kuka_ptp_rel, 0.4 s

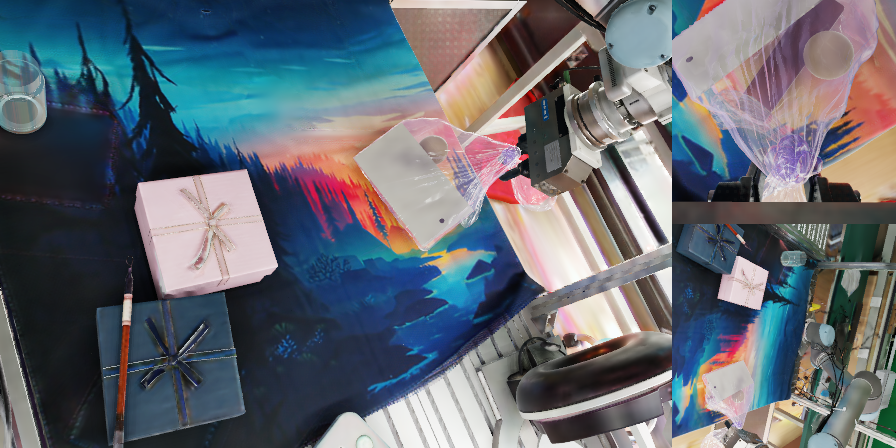R joints 24 -54 51 -77 -96 -215, 599 340 135, -11 -18 -98, -87 49 1, 26. Camera 798 -377 761, -24 50 -83, 38 84 39

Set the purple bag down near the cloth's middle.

PTP_REL {A1 -14.87, A2 -14.18, A3 20.02, A4 -6.76, A5 -1.06, A6 -5.82}
GRIP(0.0)
